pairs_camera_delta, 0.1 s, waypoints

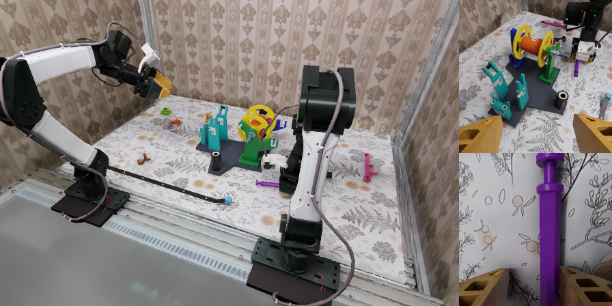R 171 110 857, -28 78 56, 19 -52 83, 39. L -194 -198 839, 90 30 32, 11 55 -83, 58. Camera 598, 0 -82 -58

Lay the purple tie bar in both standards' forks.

R: position x=+3 y=-12 z=+5 rotation rx=+2.7 ry=+0.4 rz=-0.8 grip=-1 | L: position x=+0 y=+0 z=-1 rotation rx=+0.3 ry=+0.3 rz=+0.1 grip=-1
